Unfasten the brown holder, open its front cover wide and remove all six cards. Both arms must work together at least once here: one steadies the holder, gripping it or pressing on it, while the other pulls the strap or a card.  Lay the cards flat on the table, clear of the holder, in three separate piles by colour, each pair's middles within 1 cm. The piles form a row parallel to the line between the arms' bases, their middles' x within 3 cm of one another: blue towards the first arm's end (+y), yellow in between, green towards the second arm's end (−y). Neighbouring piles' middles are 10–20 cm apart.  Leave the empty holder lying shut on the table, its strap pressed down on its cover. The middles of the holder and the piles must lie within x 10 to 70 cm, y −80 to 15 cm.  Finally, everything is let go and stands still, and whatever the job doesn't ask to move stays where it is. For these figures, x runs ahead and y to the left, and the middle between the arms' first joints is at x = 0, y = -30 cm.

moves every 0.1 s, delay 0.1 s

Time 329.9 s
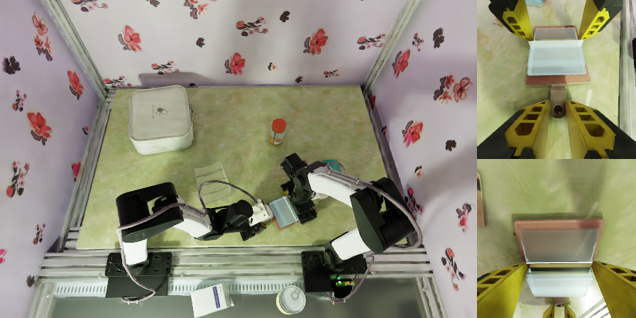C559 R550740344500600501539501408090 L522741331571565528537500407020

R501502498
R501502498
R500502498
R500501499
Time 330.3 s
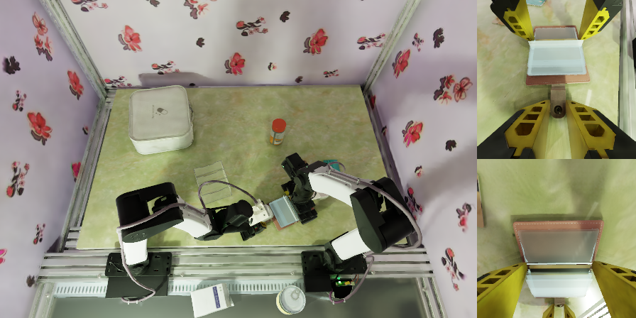C559 R550740344499600500540500408090 L522741331571565528537500407020

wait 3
R499500500499500500500
R497499500
R496498500
R495497499
R494496499
R494496499
R492496498
R491496497
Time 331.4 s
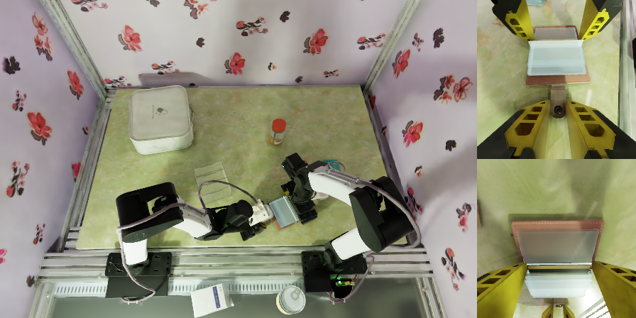C559 R550740344499600499540500408090 L522741331571565528537500407020

R490496497
R491498497
R491499497
R492499497
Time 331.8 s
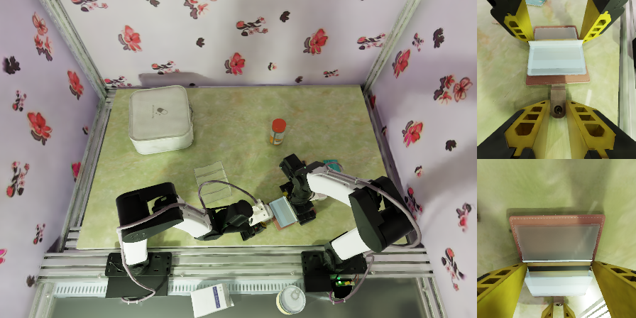C559 R549740343499600499540500408090 L522741331571565528537500407020

R492500497
R493500498
R494499499
R495498500
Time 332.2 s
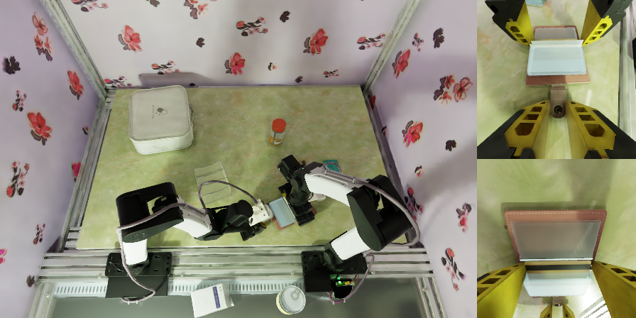C559 R548741342499600498540499409090 L522741331571565528537500407020

R495498500
R495498500
R495498500
R495498500
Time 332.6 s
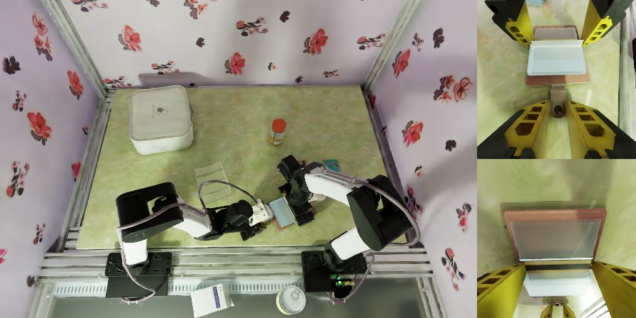C559 R548741342499600498540499408090 L522741331571565528537500407020

R496498501
R498498501
R499498502
R499498502
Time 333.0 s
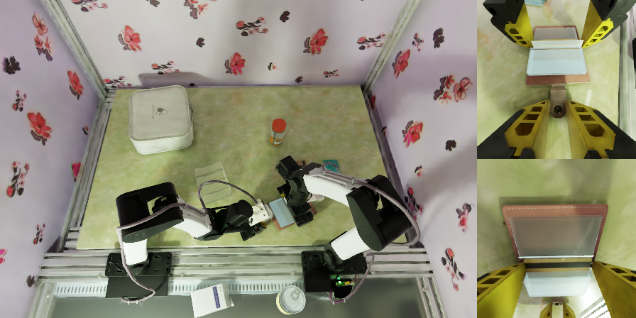C559 R547741342499600498540499408090 L522741331571565528537500407020

R499498502
R500498501
hold
hold
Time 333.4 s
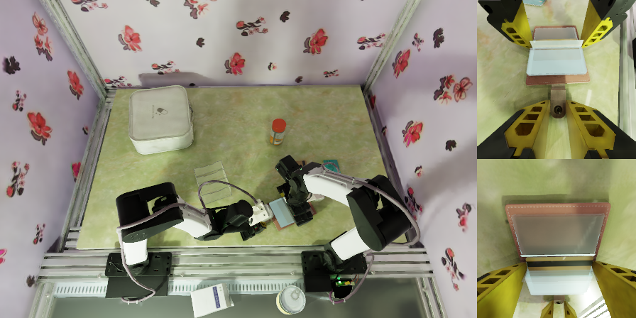C559 R546740342498600499540499408090 L522741331571565528537500407020

hold
R501499500500501500495
R501500500500501500495
R501500500500500500494
R501500500500500500494
R501499500500500500495
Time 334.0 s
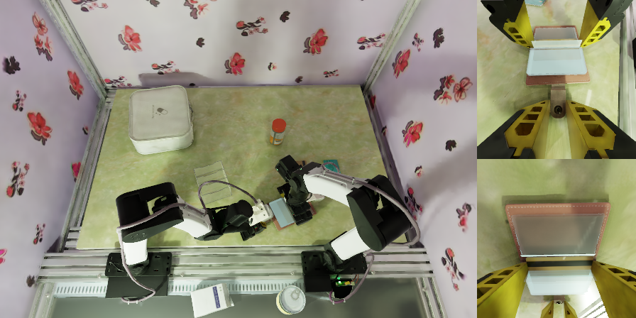C559 R546740342498600499540499408085 L522741331571565528537500407020

R501500500500500500495
R501500500500500500507
hold
hold
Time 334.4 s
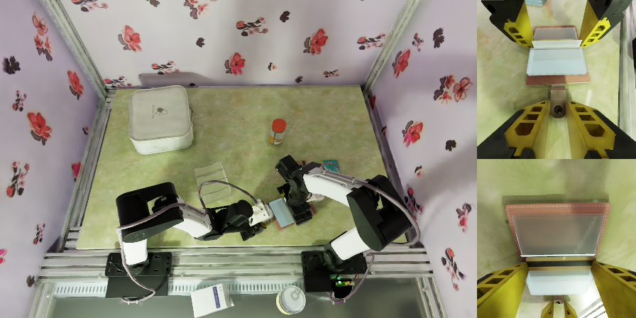C559 R546740342498600499540499408084 L522741331571565528537500407020

hold
R502499500
R504499501
R506499502
R508499503
R510498503
R511498503
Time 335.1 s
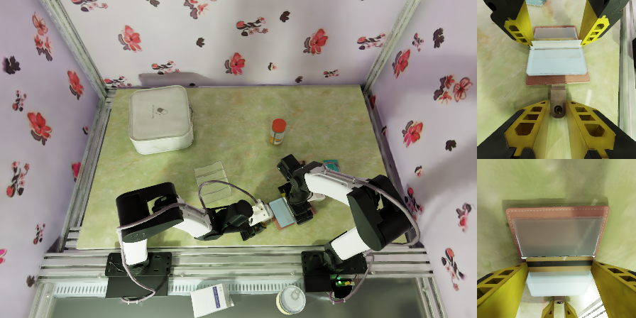C559 R548740343498600498539499408084 L522741331571565528537500407020

R511498503
R512498504
R515498505
R517498506501500497500
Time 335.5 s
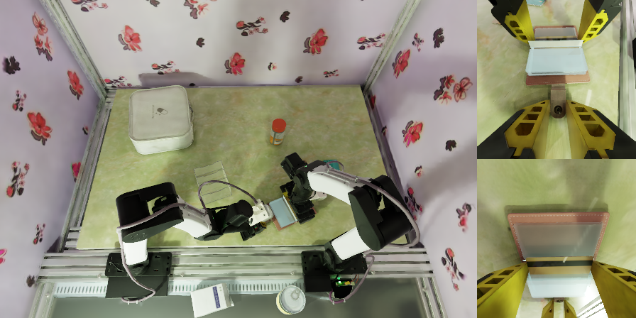C559 R548740343494600497541499409084 L522741331571565528537500407020

R516499505501500496500
R514499505501499496500
R514499505502499496500
R513499505502499496500
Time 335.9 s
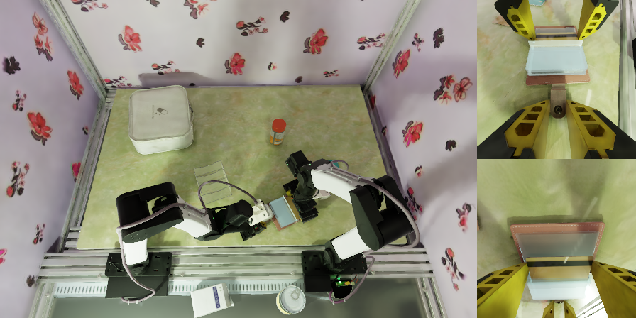C559 R551740344494600496539499408084 L522741331571565528537500407020

R511499504502499496500
R509499503502499496500
R508499503502499496500
R508499503502499496500
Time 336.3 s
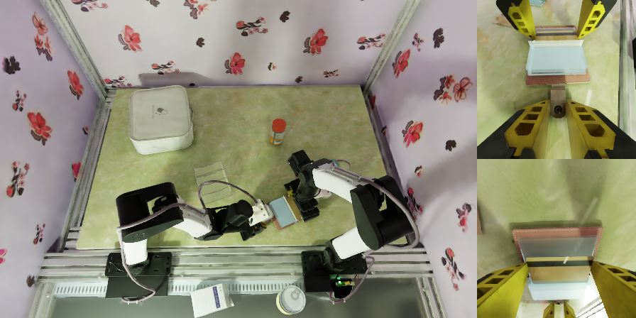C559 R552740345495600496539499408084 L522741331571565528537500407020

R508499503502499496500
R508499503501499497500
R506499502
R503499501
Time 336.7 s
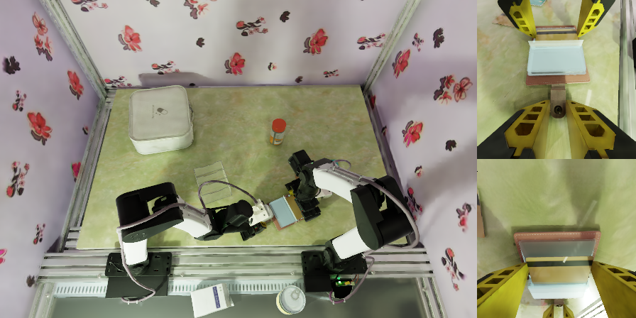C559 R554740345498600497540498408084 L522741331571565528537500407020

hold
R498499501
R498499501
R498499501
R498499501
R498499501
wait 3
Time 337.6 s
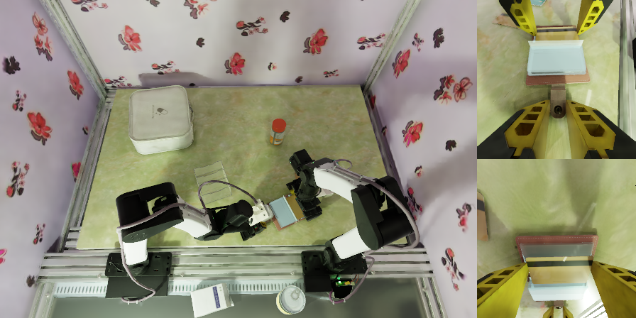C559 R554740345498600498540499409084 L522741331571565528537500407020

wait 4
R501495500
R503489501
R507487515500504501500
R510488528500508501500
R508493525499507500500
R508501525496508500500
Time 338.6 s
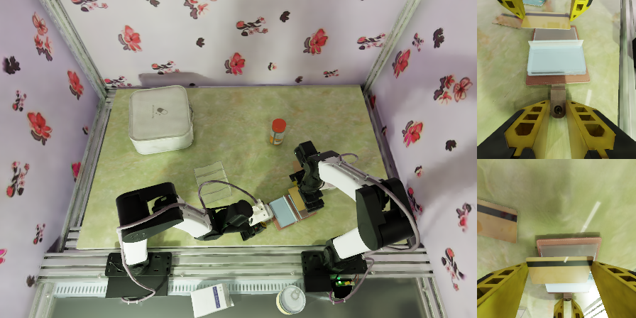C559 R556733355496600503534504406084 L522741331571565528537500407020

R508506526494509500500
R509507529494510500500
R508506533496511501500
R507506532496512501500
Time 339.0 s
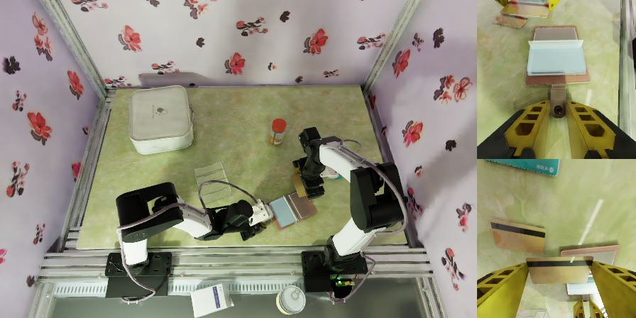C559 R559733366497600502526503404084 L522741331571565528537500407020

R507507530496513501500
R505508518495510501500
R504511512495509501500
R504512509494508501500
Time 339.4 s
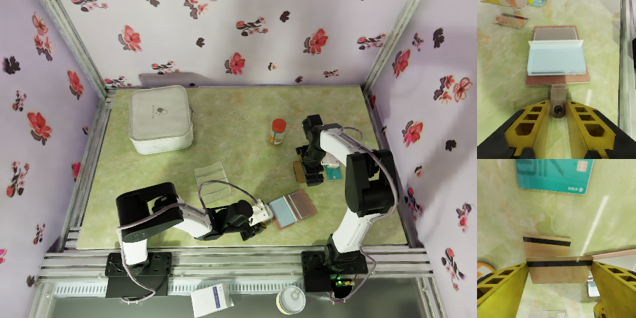C559 R560732375496600503518504402084 L522741331571565528537500407020

R504513512494508501500
R503513512495508501500
R503513508495507500500
R502513504495506500500
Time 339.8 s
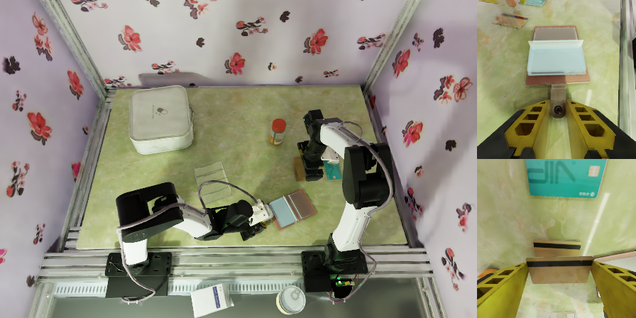C559 R561733381496600503513503401084 L522741331571565528537500407020

R502515500495505500500
R502518497495504500500
R502520496496504500500
R501522497496504500500
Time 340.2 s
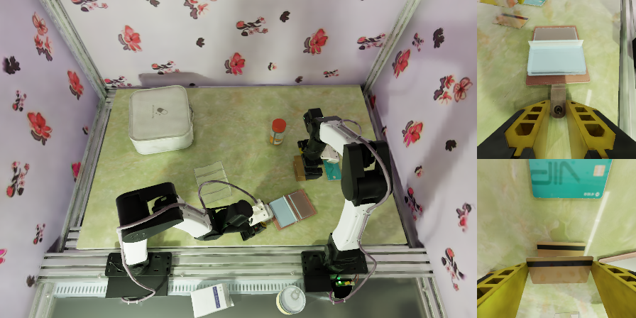C559 R562734382496600502511502401084 L522741331571565528537500407020

R501521497496503500500
R501520497496503501500
R501518497497503501500
R501516498498503501500
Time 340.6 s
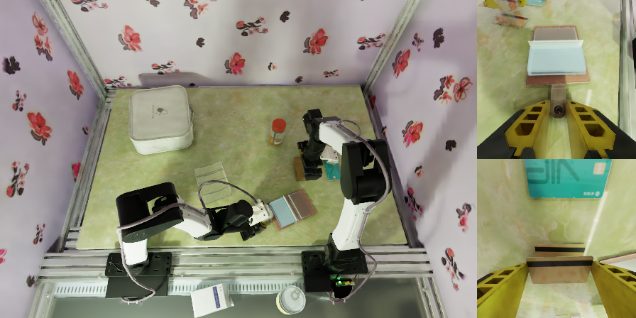C559 R562735381496600501510501401084 L522741331571565528537500407020

R501516498498503500500
R500516497498503500500
R501515496497502500500
R501511497
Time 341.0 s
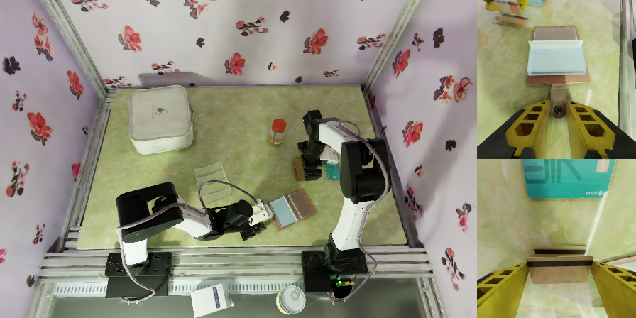C559 R562738381496600499509500400084 L522741331571565528537500407020

R500505499
hold
hold
hold
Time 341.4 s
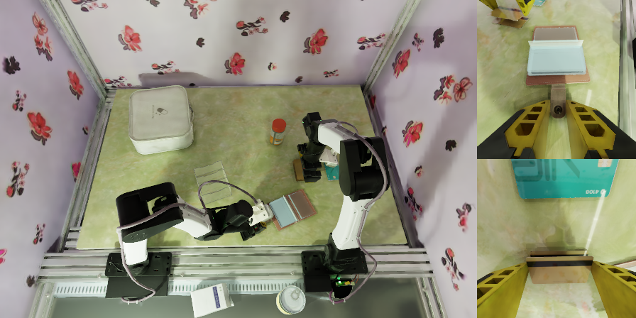C559 R562739381496600499508499400084 L522741331571565528537500407020

hold
R499501499
R499503499
R499505500
R499507500
R499506500
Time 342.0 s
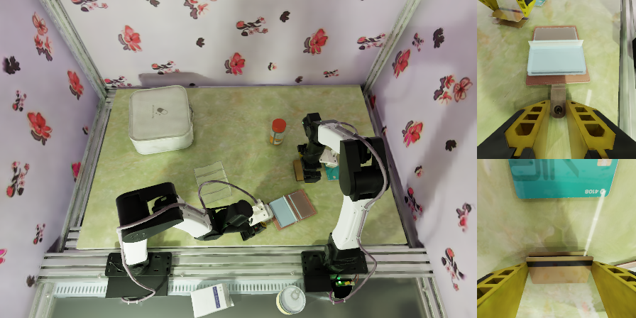C559 R562740381496600499508499400084 L522741331571565528537500407020

R499504500
R499502500
R499501501
hold
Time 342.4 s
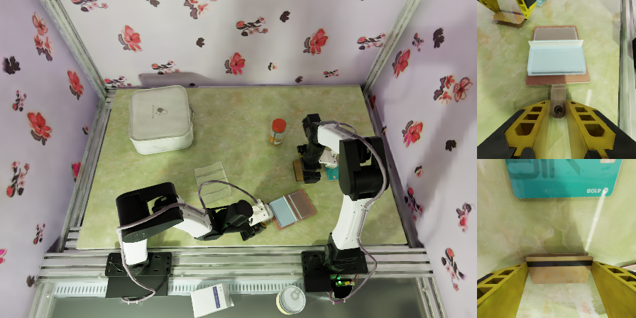C559 R562741381496600498508499400084 L522741331571565528537500407020

hold
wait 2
R499500501500500500514
R499500501501500500506
hold
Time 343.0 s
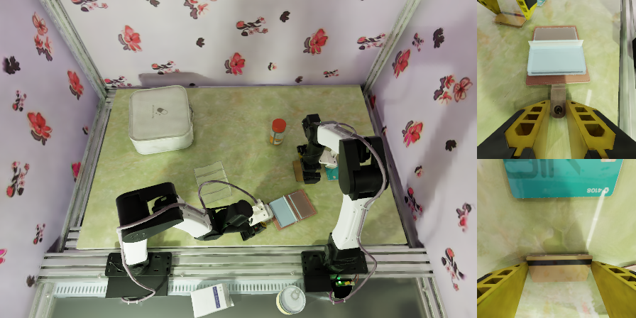C559 R562741381496600498508499400091 L522741331571565528537500407020

hold
hold
hold
hold
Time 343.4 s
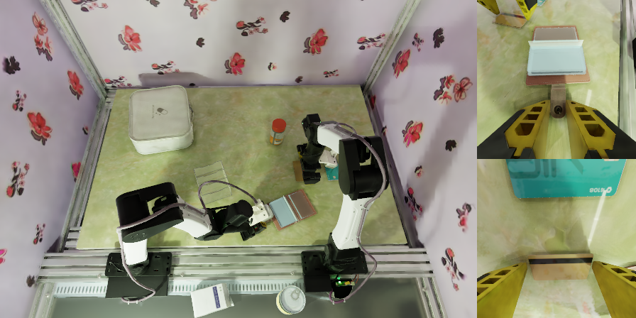C559 R562741381496600499508499400091 L522741331571565528537500407020

hold
R500495499
R500490499
R500480500
R500469500
R500470500
R500472502
R500478501
R500482500
